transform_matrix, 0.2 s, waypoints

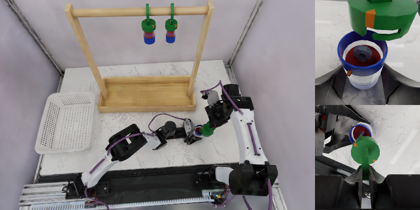R 229 -301 177, 28 24 -93, 44 -89 -10, 10. L 243 -266 30, 8 -99 -8, -100 -8 1, 56. Camera -105 -36 965, 50 -2 -87, -6 -100 -1
right matrix: 0.857 0.435 0.277 0.229 0.377 -0.895 0.240 -0.301 0.353 -0.101 -0.930 0.177; gripper: 0.010
left matrix: 0.015 -0.997 0.080 0.243 -0.075 -0.081 -0.994 -0.266 0.997 0.009 -0.076 0.030; gripper: 0.056

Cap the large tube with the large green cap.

right matrix: 0.848 0.394 0.355 0.239 0.327 -0.916 0.233 -0.287 0.417 -0.082 -0.905 0.180; gripper: 0.000
left gripper: 0.016
